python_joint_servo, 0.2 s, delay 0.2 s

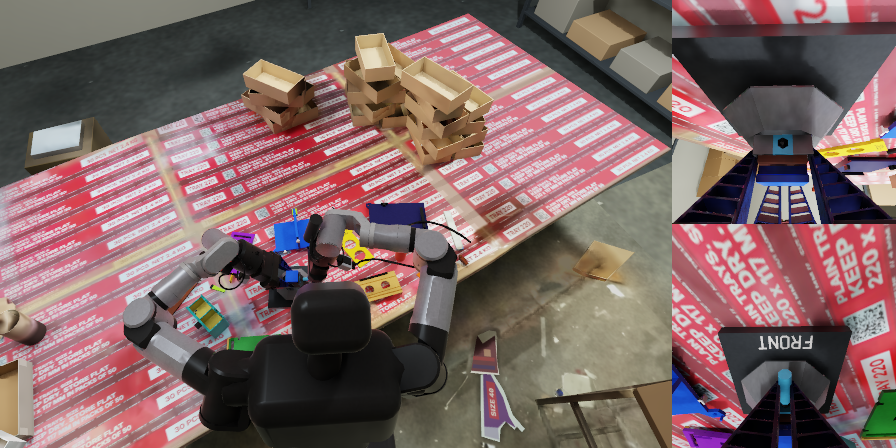R joints -104 -45 76 -96 -104 70 78, 356 41 68, 0 22 -98, -100 4 1, 12. L joints -60 72 -43 -104 -67 -71 140, 359 105 66, -4 -57 -82, 100 -5 -2, 48. Camera -200 -37 1220, 55 -1 -83, -6 -100 -3
right.servo_j([-1.823, -0.778, 1.332, -1.672, -1.822, 1.222, 1.353])
right.gripper.move(0.012)
left.servo_j([-1.044, 1.253, -0.743, -1.816, -1.163, -1.240, 2.451])
left.gripper.move(0.048)

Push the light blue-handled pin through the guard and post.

right.servo_j([-1.811, -0.748, 1.307, -1.653, -1.798, 1.244, 1.366])
right.gripper.move(0.000)
left.gripper.move(0.005)
